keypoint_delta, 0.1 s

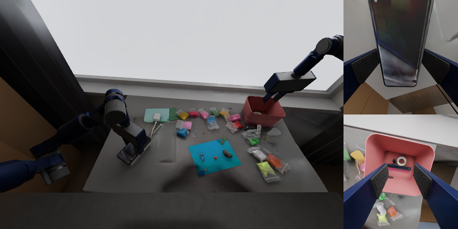R 508 491 535, 3 97 23, 100 -4 5, 46. L -171 590 319, 0 100 0, 83 -1 -55, 77. Base. Head 0 49. Camera 646, 0 75 66, 100 0 0

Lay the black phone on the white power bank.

R500500500504500500495500500 L498506501491501508512501494 B500500500 E500499
